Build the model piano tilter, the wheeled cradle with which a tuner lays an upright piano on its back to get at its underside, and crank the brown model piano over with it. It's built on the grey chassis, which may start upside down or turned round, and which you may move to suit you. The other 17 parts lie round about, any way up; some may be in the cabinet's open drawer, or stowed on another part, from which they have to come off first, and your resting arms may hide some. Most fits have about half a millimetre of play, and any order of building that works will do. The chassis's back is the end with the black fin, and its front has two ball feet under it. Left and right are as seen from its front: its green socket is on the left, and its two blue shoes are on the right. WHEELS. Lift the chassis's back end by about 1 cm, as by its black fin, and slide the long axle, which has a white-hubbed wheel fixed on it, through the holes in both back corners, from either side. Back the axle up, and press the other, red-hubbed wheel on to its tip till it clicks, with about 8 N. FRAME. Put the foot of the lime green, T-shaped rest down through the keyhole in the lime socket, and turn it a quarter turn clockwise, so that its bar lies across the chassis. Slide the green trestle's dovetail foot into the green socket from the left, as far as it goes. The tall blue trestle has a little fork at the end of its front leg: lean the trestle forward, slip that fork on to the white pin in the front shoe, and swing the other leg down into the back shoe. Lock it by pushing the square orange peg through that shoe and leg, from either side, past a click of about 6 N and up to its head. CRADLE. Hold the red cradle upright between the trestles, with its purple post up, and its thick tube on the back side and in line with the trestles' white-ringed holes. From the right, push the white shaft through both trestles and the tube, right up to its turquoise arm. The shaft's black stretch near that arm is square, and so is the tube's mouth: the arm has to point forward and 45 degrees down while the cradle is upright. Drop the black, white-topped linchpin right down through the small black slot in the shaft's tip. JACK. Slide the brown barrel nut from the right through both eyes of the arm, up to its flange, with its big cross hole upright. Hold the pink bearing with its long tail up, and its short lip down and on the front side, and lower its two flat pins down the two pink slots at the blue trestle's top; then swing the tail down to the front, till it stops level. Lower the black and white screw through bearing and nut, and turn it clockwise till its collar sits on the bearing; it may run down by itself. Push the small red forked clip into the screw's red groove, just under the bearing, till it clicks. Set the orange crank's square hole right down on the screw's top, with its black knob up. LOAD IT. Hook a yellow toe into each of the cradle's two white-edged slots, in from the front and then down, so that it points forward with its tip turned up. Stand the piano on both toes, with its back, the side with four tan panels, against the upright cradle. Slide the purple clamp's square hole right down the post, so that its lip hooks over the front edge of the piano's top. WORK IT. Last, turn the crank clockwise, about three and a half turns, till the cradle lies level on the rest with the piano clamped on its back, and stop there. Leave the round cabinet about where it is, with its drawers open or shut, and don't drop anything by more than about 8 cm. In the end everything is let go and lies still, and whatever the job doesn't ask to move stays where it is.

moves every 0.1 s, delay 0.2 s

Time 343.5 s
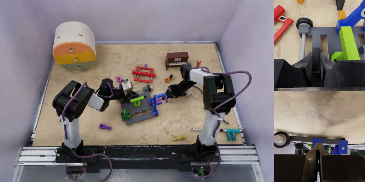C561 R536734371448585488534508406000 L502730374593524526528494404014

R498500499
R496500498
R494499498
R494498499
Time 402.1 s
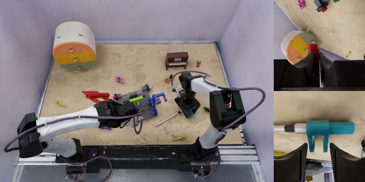C561 R571736344510599490588496548045 L470700347500576565464560429012

R501467501498511500500
R503468499496520500500
R506474498494532500496
R508478498493540500500
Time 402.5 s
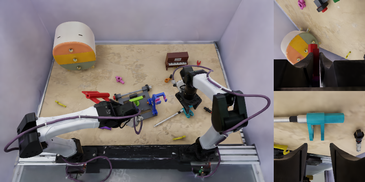C561 R570726348509599493590495543045 L470700347500576565464560429012

R508485499492546500500
R506492499490548501500
R504500500489549501500
R503503501489550501500
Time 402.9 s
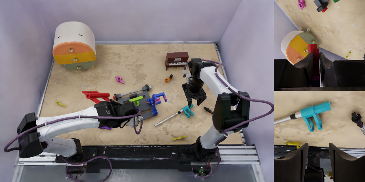C561 R572718352504599490600497505042 L470700347500576565464560429012

R503509504489551501500
R503513506490551500500
R503520508489551500500
R503525509489551500500
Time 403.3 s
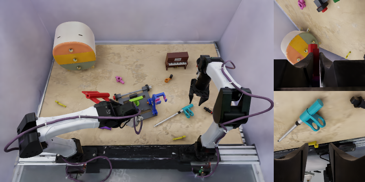C561 R573717355498599484594497465042 L470700347500576565464560429012

R502527510490546500500
R503528511492541499500
R502526509493532499500
R501525505493526500500
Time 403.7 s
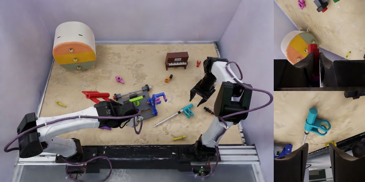C561 R575722359490597480569492428042 L470700347500576565464560429012

R500521500494517500500
R499518497494511501500
R499515495495506501500
R500514495495504501500
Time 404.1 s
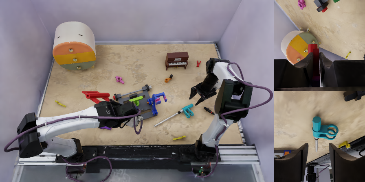C561 R575725363486597481551491415042 L470700347500576565464560429012

R500514494494503501500
R501514493494503501500
R501512493495502501500
R501508495497502500500
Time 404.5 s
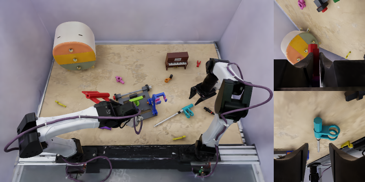C561 R575726363485597480549490413042 L470700347500576565464560429012

R500502499
hold
hold
hold
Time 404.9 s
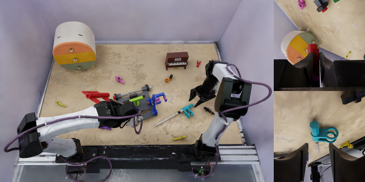C561 R576729361484596477547487413042 L470700347500576565464560429012

hold
R498507500
R495514500500499500500
R495514500
R496517500
R495516501
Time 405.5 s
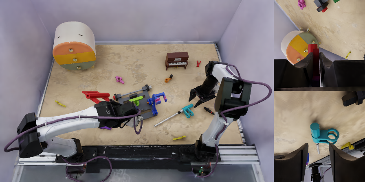C561 R575730361484596477546487412042 L470700347500576565464560429012

R495517501
R494515501499499500500
R495513501
R495512501
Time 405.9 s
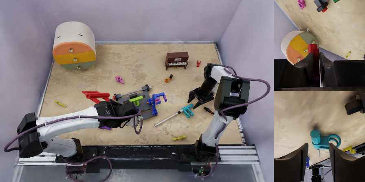C561 R575735361484596477546486412042 L470700347500576565464560429012

R495511500
R495511499
R495510499
R496507499
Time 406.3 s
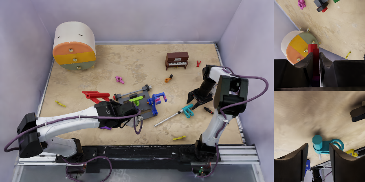C561 R575738362485596477546486412042 L470700347500576565464560429012

R496505499
R496503499
R496502498
R496502498
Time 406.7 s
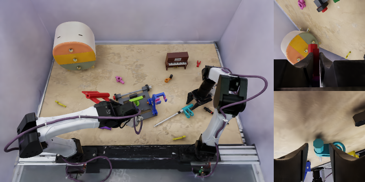C561 R575739362485596477545486412042 L470700347500576565464560429012

R496502498
R496502498
R498501498
hold
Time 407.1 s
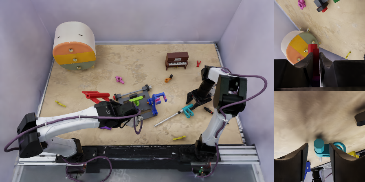C561 R574740362485596477546486412042 L470700347500576565464560429012

hold
R500500500500500500460
R500500500500500500460
R500500500500500500472
